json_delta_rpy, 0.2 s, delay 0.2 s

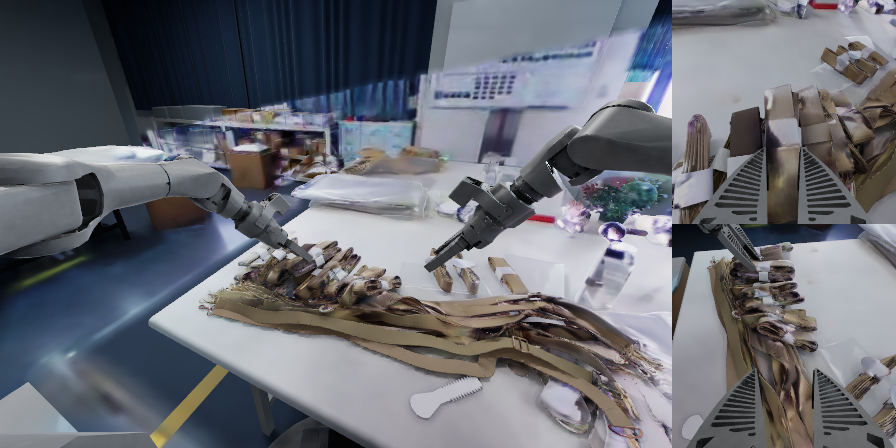R 321 -227 219, 33 43 -84, 81 -59 1, 70. L 460 122 139, 33 -55 -77, -73 -66 16, 40. Base. Camera -239 24 608, 89 0 -46, -1 -100 -1

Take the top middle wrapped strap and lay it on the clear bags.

{"right": {"position": {"x": -14.6, "y": 20.0, "z": 3.1}, "rotation": {"roll": -0.1, "pitch": -0.1, "yaw": 5.8}}, "left": {"position": {"x": 0.2, "y": 0.6, "z": 4.0}, "rotation": {"roll": 0.1, "pitch": -0.1, "yaw": 0.0}, "grip": 0.28}}
